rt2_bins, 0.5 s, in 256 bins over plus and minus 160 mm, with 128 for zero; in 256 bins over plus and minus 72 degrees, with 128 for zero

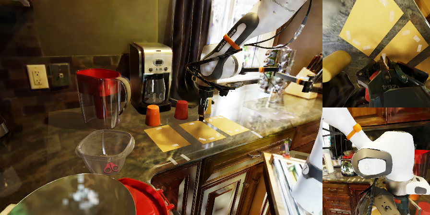R 415 -253 35, 1 0 -100, 3 100 0, 13. Camera 326 593 416, 31 -87 -37, -94 -35 4

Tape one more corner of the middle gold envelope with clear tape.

0 128 129 122 128 128 128 255
